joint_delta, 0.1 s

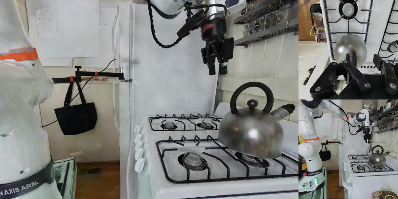R joints -9 -9 3 -115 -4 119 13, 564 -69 312, 21 -7 -97, 32 95 0, 58. Camera 159 -394 290, 41 90 -17, 91 -41 3

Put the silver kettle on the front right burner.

R493575495600489467519501
